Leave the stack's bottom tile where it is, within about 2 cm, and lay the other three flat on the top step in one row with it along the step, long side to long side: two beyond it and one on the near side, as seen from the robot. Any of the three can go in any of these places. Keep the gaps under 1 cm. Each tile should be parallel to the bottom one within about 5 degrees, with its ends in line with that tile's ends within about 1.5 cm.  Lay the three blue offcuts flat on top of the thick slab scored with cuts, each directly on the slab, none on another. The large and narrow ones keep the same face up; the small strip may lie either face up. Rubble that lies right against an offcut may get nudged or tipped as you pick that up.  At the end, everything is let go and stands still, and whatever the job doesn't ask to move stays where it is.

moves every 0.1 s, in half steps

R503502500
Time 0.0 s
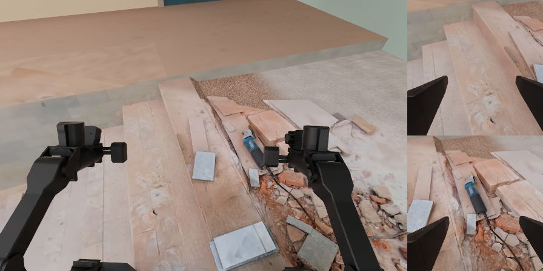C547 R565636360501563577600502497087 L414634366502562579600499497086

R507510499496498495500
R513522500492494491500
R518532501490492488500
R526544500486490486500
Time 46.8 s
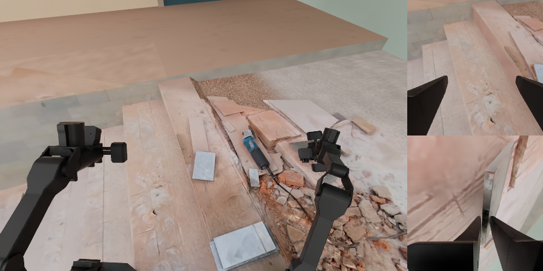C547 R633700413525572565487436576009 L413634366502562579600499498086

R498546488486500501508
R501542492487500500500
R498530494490500500514
R496518498496500501514
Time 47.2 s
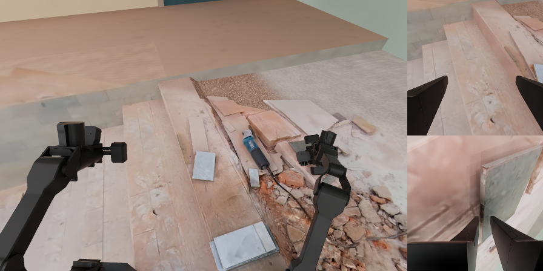C547 R632706412525576560487441580020 L413634366502562579600499498086

R500506487498502501517
R504502473497502500505
R504502476
R502482480
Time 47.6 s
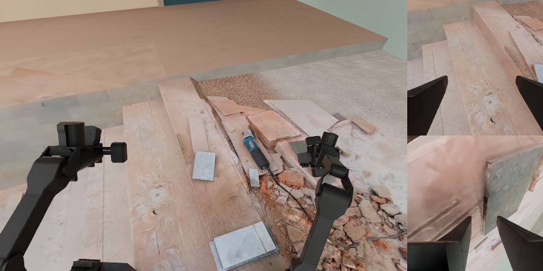C547 R633705408526576559488442580031 L413634366502562579600499498086

R501458479
R492428471498500501530
R481412467498500501530
R472402466498500501517
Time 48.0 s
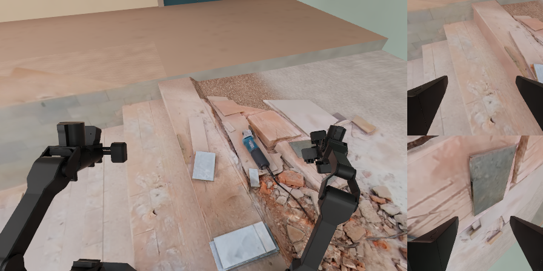C547 R632691404526576559487442580064 L413634366502562579600499498086

R472406466
R484446480
R494484492
R502506499
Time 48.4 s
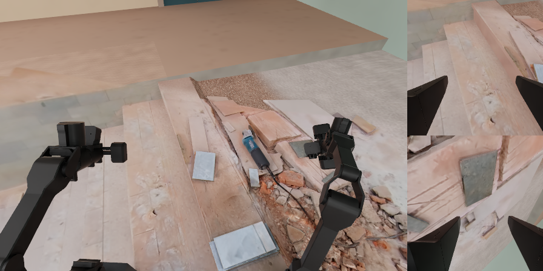C547 R628678400526576560487442580059 L413634366502562579600499498086

R500506497
hold
R500506497
R502504499
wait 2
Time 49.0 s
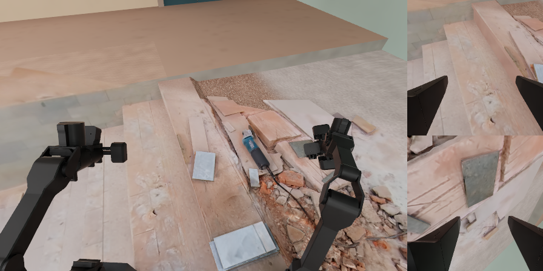C547 R628679400525577559487442581059 L413634366502562579600499498086

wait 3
R497500500
R493502501501502504500
R486506501501506507500
R478506502503510510500
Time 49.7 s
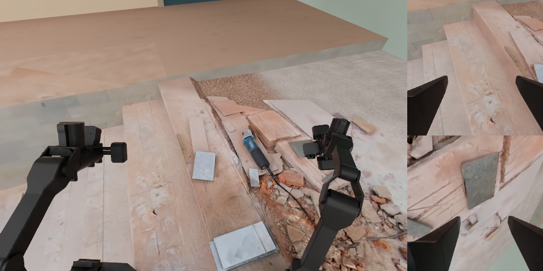C547 R626680400525577559492442581059 L413634366502562579600499498086

R470510501501512514500
R464512500502514519500
R457512501504518520500
R453514502503520523500
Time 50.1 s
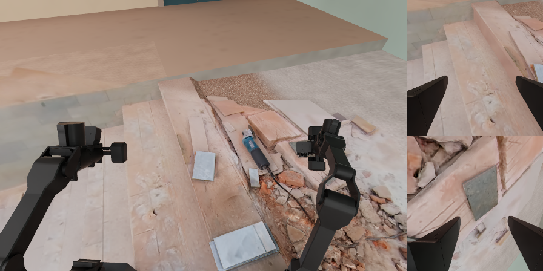C547 R620682400522579557505440580059 L413634366502562579600499498086

R446516500503522526500
R445516498504524527500
R442520495503528529500
R438518496503530529500
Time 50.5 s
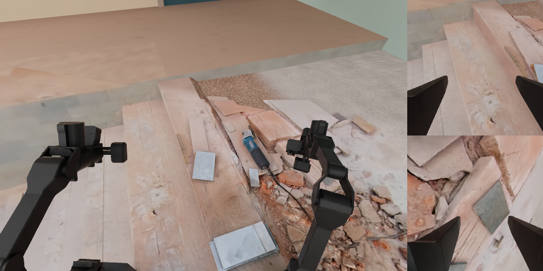C547 R607686400516582555533443575059 L413634366502562579600499498086

R434520491501530530500
R432520488499530531500
R433520487499532531500
R433522484498534530500
